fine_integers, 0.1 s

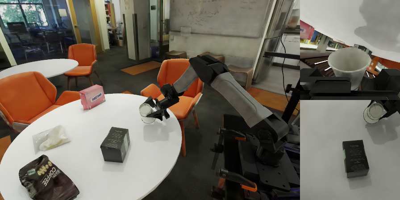R 494 -170 135, 69 66 -30, -72 58 -39, 68. Camera 224 456 573, 31 -82 -49, -94 -35 -3
49350,-16969,13491,-10467,15620,2303,6830

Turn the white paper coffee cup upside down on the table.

49504,-17914,14052,-9451,17724,2955,6592
